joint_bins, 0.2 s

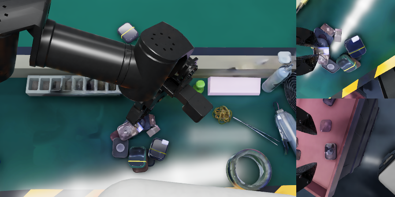R joints -17 -59 90 -79 45 21 25, 161 -469 -228, 14 -22 -96, 77 64 -3, 63. L joints -77 31 -107 -101 3 50 -85, 313 144 52, -42 19 -89, -81 37 46, 15. Camera 141 47 864, 28 10 -95, 34 -94 0

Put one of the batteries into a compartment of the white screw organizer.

122 95 130 74 143 126 150 178 129 129 129 128 127 127 127 22
